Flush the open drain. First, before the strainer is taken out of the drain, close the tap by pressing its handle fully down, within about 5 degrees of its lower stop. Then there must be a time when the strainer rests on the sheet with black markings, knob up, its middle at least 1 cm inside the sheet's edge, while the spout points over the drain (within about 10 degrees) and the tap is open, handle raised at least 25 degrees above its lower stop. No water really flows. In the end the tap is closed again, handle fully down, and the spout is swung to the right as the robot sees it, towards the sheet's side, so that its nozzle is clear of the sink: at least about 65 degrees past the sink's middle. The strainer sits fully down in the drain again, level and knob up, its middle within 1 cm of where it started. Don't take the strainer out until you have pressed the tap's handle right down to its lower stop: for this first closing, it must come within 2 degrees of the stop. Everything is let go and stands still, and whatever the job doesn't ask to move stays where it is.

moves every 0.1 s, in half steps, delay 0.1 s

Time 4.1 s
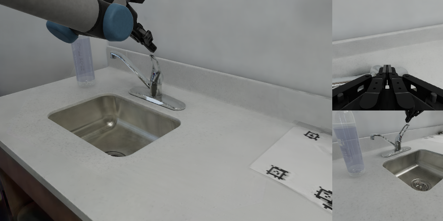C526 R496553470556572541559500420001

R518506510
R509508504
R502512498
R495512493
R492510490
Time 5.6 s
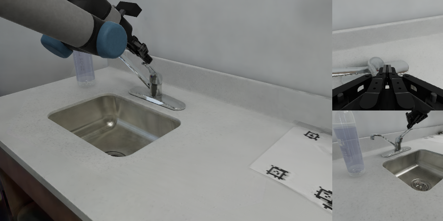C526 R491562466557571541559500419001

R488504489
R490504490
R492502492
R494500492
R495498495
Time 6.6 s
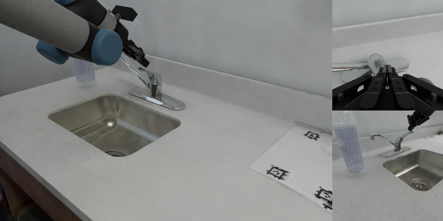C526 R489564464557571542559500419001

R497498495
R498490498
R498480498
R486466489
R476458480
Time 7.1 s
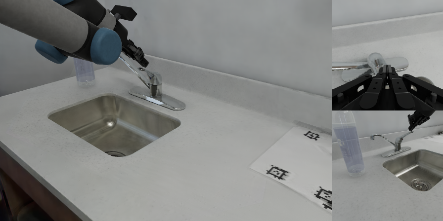C526 R488562464557571542559500419001

R460446468500500500523
R454440461500500500523
R449432454502500498522
R449434454502502498510
R468456470
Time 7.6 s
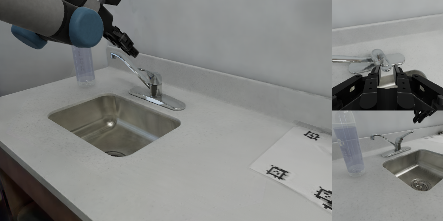C526 R478550455557570542559500419024

R485478486
R500492498
R500494498
R500494498
R500496498
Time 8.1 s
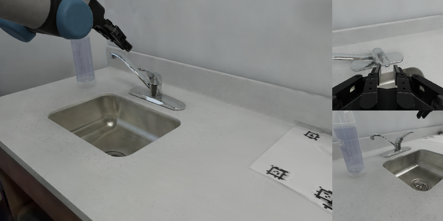C526 R476548454558570542559500419024

hold
hold
hold
R502542502492496506500
R497650505472490524500
R479784495448482548500
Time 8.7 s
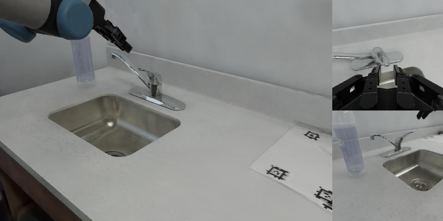C526 R476556454553575539561498420024

R479724493461486538500
R458758468456484548500
R433778442452484557500
R439742445456486549500
R437680443468490542500
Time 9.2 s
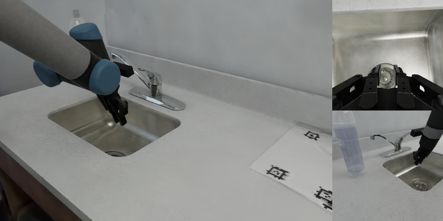C526 R465618446513599509572497430024

R451622454479494530500
R459598462482496525500
R488528489494500507500
R498506500
R498506500
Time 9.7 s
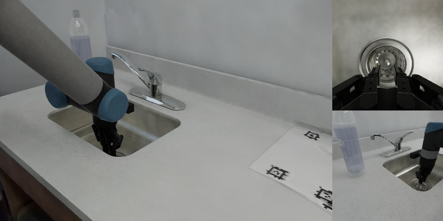C526 R460632440501600500573500432024

R498506500
R498506500
R498504500
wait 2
R500512500
R500522500
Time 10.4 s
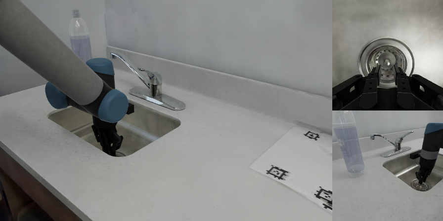C526 R459633440500600500573500432024

R500530500
R500530500
R500532500
R500532498
R500530498
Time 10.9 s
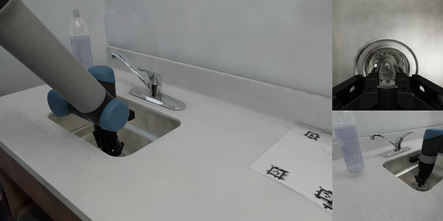C526 R460640440500600500573500432024

R500526498
R500516500
R500506498
R500500498500500500476
R500500498500500500476
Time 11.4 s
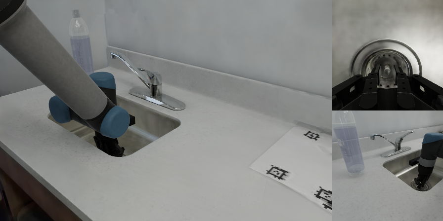C526 R460643440500600500573500432023

R500500500500500500478
R500496498500500500488
R500498500500500500488
R500496498500500500488
R500498500
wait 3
R500480500
R500464500
R500436500
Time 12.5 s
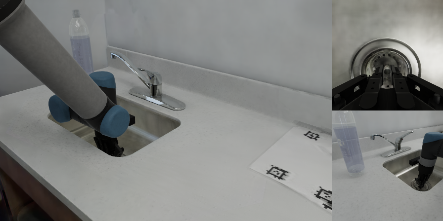C526 R459640440500600500573500432012

R502422500
R504402501
R506394499
R507382495
R510378492
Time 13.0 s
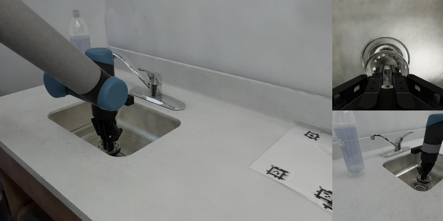C526 R460620439500600499573500432012

R517376487
R522378483
R535382473
R542386467
R547400464
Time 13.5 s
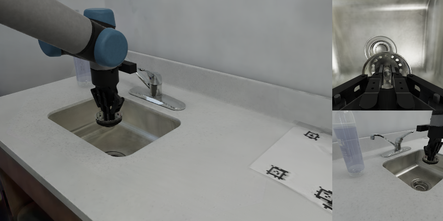C526 R465594434500600499573500432012

R542412467
R527448480
R512474492
R502494500
R502494500
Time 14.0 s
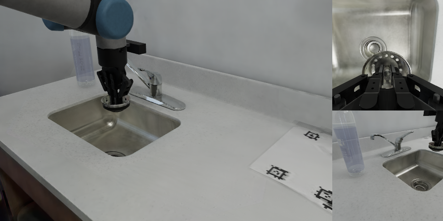C526 R471583430500600500573500432012

hold
hold
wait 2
R516498502
R563498502500506500490
R631498501500512500490
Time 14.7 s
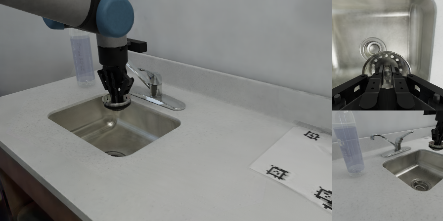C526 R474582430500600500573500431012

R699502490500520502490
R749508470500524502490
R782520439500528502490
R798532406500530502490
R691528428498520502490
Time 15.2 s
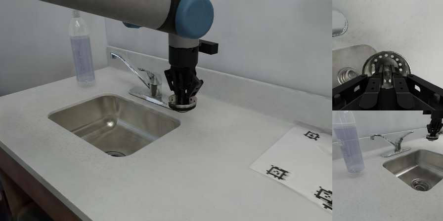C526 R530583421500600500558500419012

R685536409498520502490
R695542380500522502490
R670538393500518500490
R639540392500516502490
R628542386500516502490
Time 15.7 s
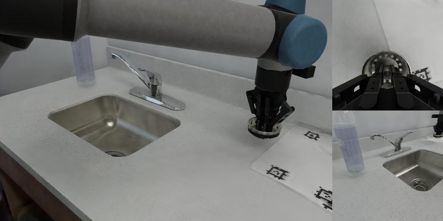C526 R567589400500600500546500411012

R646548363500520502490
R584538408500512502490
R534524458
R509514490
R500512500
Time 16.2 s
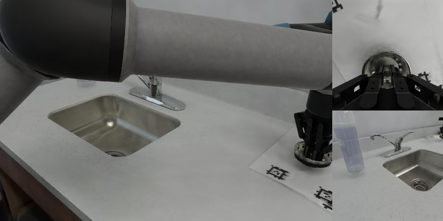C526 R587594381500600500538500407012

R500512500
R498512500
R498512500
R498508500
R500506500
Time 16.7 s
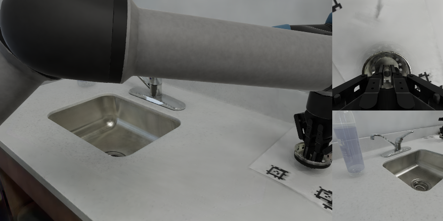C526 R587595381499600500538500407012

hold
hold
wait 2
R500506500
R500512500
R500514500
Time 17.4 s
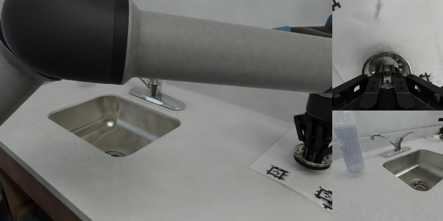C526 R587596381499600500538500407012

R500512500
R500508500
R500504500
R500502500500500500514
R498502500500500500512
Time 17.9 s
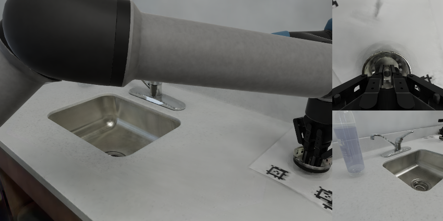C526 R587597381499600500538500407012

R500502500500500500512
hold
hold
hold
hold
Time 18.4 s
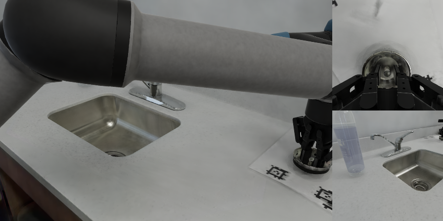C526 R587598381499600500538500407024

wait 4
R498474502
R498450502
R485422513
R472408522
R460400534
R455402535
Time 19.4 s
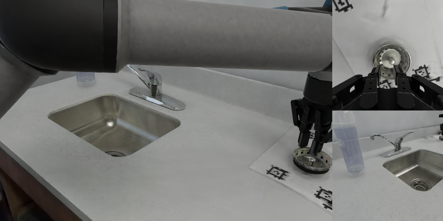C526 R583583384499600500538501407024

R470436524
R487466511
R502490502
R500492502
R500494502
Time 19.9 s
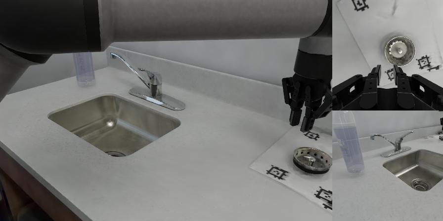C526 R579576387499600500538500407024

R500494502
R500496500
R500498500
hold
R495496521498498498500
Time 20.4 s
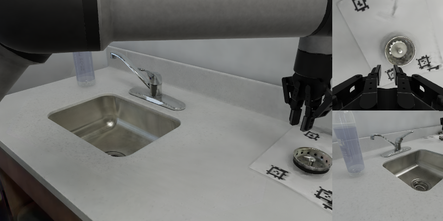C526 R579575387499600500538500407024

R476496577499494494500
R448494656499488485500
R409490732502484480500
R366484785504480474500
R401486693504486484500
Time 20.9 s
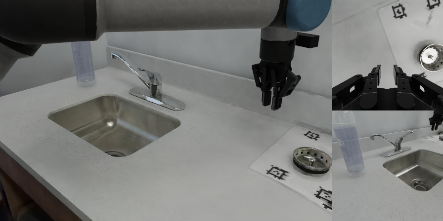C526 R565573425511599501546496411024

R372484705506484483500
R325480737511482480500
R342486708510484482500
R323482692514484483500
R288478694516482483500
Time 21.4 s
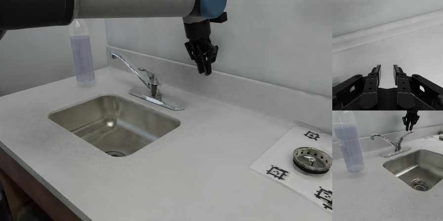C526 R534570469523597510556495417024

R313480667513484487500
R322480634512486491500
R317480621514486491500
R285476634519484490500
R361484577512490494500
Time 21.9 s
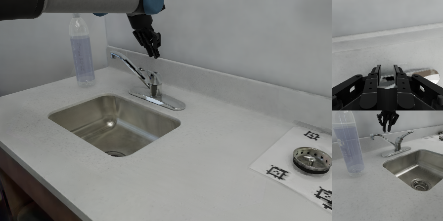C526 R485565506531592526566499425024

R440492531505496497500
R484498507
hold
hold
hold
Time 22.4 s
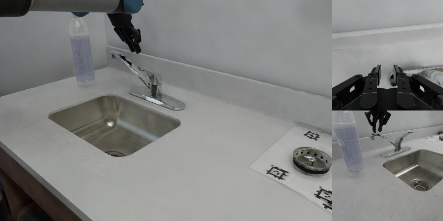C526 R477564510531591528567499426024

hold
R500512500502500500476
R498522498502500500476
R498532498500500500478
R498530498500500500493
R495528495
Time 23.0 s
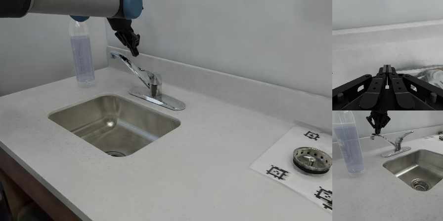C526 R477568510532590528567500426001

R490530490
R485518484
R480508481
R478500479
R479500477
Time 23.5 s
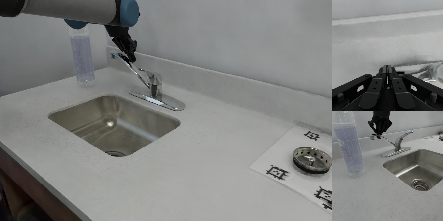C526 R473572506531591529567500426001

R481500475
R479500475
R481500475
R481500473
R484500472
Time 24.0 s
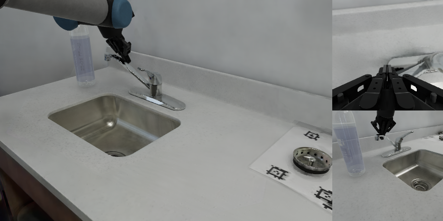C526 R469572501531590529567500426001

R484500472
R484500472
R486502472
R488502471
R491502469
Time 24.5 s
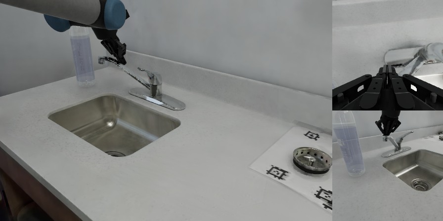C526 R466572494532590529567500426001

R491502469
R491502469
R495502468
R495502466
R499502467
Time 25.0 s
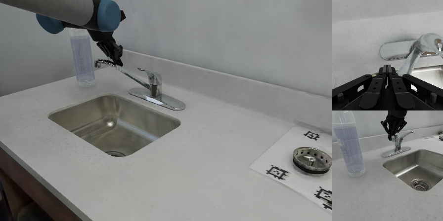C526 R465572487532590529567500426001

R499502469
R501502469
R501502467
R504502466
R504504466
